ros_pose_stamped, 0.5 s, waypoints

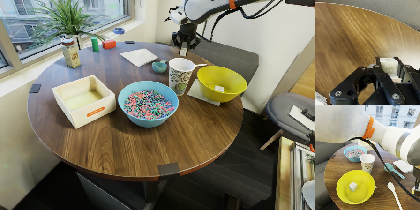R 698 -271 28, 8 -20 -98, -95 -32 -1, 29. Camera 409 500 391, 34 -66 -67, -85 -53 9
pose: {position: {x: 0.6976, y: -0.2714, z: 0.0281}, orientation: {x: 0.807, y: -0.580, z: 0.089, w: 0.059}}
gripper: {position: 0.0291}

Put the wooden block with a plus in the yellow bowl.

pose: {position: {x: 0.5960, y: -0.1969, z: 0.1410}, orientation: {x: 0.808, y: -0.581, z: 0.083, w: 0.061}}
gripper: {position: 0.0000}
